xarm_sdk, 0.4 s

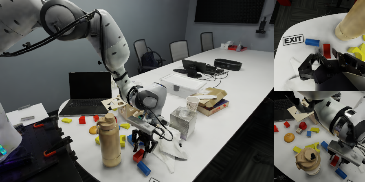R 470 -255 31, -43 -7 -90, -15 99 0, 54. Camera 124 -655 630, 57 69 -44, 76 -64 -1
arm.set_servo_cartesian([470.2, -255.2, 30.8, -179.8, -25.7, -171.4])
arm.set_gripper_position(522)

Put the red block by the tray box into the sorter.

arm.set_servo_cartesian([470.3, -254.6, 29.8, -179.9, -24.4, -171.3])
arm.set_gripper_position(138)
